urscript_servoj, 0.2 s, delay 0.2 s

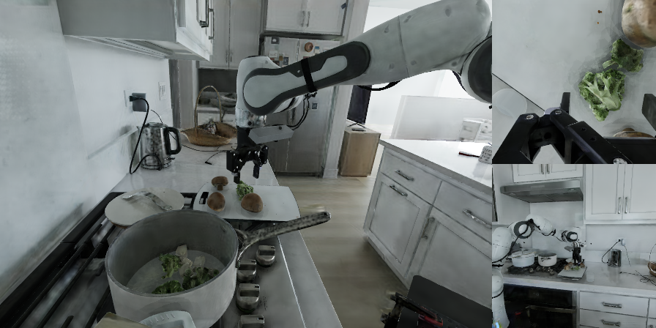R joints 7 20 -1 -92 0 113 14, 661 66 105, 1 0 -100, 16 99 0, 72. Camera 225 584 408, 61 -71 -35, -75 -66 5
servoj([0.1237, 0.3528, -0.0255, -1.6008, -0.0022, 1.9652, 0.2386])
rq_move(44)

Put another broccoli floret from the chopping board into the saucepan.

servoj([0.1261, 0.3781, -0.0254, -1.6734, -0.0042, 2.0578, 0.2430])
